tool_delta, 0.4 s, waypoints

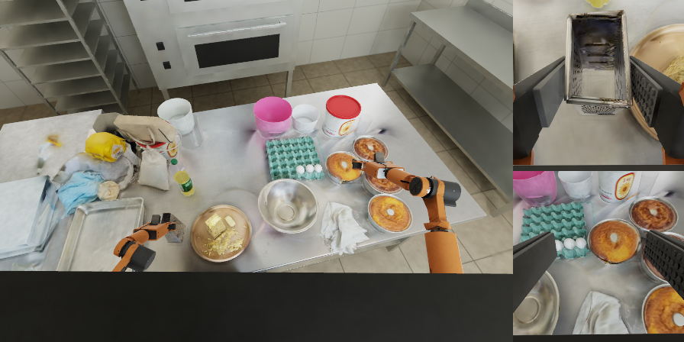R 396 747 561, -1 66 75, 100 3 -1, 72. L -382 945 402, 1 82 57, 100 -1 -1, 45. Base. Camera 1123, -1 82 57, 100 2 0

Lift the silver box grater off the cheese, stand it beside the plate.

R500501500500500500500 L480500532500500500488 B500500500
